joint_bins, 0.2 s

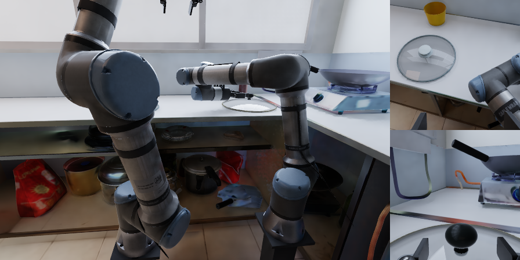R joints -47 -104 -81 -163 24 168, 559 -269 733, 34 -94 -8, -94 -34 1, 80. L joints -131 -76 -41 -128 122 -49, 208 110 1073, 62 17 -77, 26 -97 0, 88. Camera -554 122 935, 93 -9 -35, -10 -100 0

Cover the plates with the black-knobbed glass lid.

126 128 127 130 126 127 232 128 128 128 128 128 128 255
